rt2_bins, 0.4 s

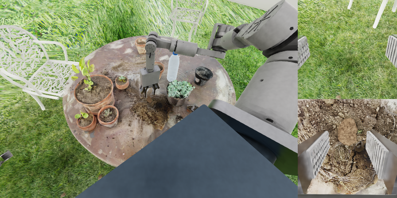R 455 -351 96, 1 -1 -100, -26 -96 1, 43. L 602 449 41, 73 2 -68, 2 -100 -1, 81. Base. Head -36 54. Camera 47 -36 777, 45 -35 -82, -59 -81 1

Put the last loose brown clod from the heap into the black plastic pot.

0 127 128 114 128 128 128 114 128 128 128 128 128 128 0 128 128 128 128 128
